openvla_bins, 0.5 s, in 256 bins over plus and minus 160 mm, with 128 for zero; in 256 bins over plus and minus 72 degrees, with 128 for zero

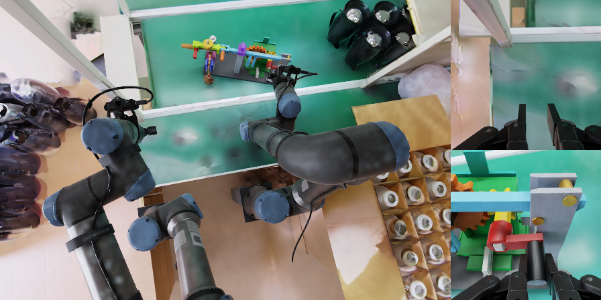R 243 -355 965, 4 -67 75, 99 13 6, 20. L -294 -61 729, -13 -11 99, 98 -17 11, 23. Camera 994, 8 -15 -99

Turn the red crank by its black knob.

110 122 106 128 128 128 0 128 128 128 128 128 128 66
